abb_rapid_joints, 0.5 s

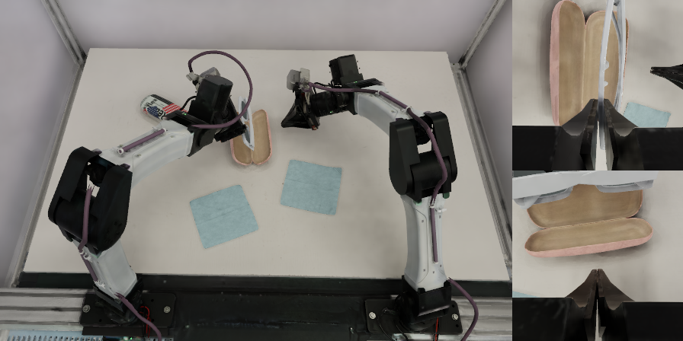R joints 16 130 98 -26 -62 -53, 453 -33 78, 1 92 -39, 100 -1 -1, 0. L joints -29 100 69 -8 -5 -45, 413 76 109, 68 -26 -69, 16 -86 48, 4. Camera -176 17 938, 49 2 -87, 3 -100 -1
T_ROB_R: MoveAbsJ [15.6,129.7,98.5,-26.3,-62.4,-52.8], vmax, fine, tool0;
T_ROB_R: g_MoveTo 0.0;
T_ROB_L: MoveAbsJ [-28.6,100.0,68.5,-8.0,-5.5,-45.4], vmax, fine, tool0;
T_ROB_L: g_MoveTo 4.4;

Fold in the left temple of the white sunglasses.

T_ROB_R: MoveAbsJ [15.9,131.5,97.0,-22.5,-62.1,-52.0], vmax, fine, tool0;
T_ROB_L: MoveAbsJ [-27.2,103.1,64.0,-0.7,-3.7,-44.7], vmax, fine, tool0;
T_ROB_L: g_MoveTo 0.0;
